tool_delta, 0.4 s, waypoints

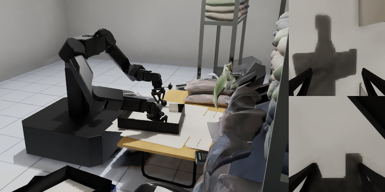R 101 777 1650, 43 82 38, 65 0 -76, 79. L 109 743 1936, 16 94 -29, -31 -23 -92, 88. Camera 793, 0 34 94, 100 0 0

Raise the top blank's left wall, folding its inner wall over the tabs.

R498498505500498499501 L544453497504493493512
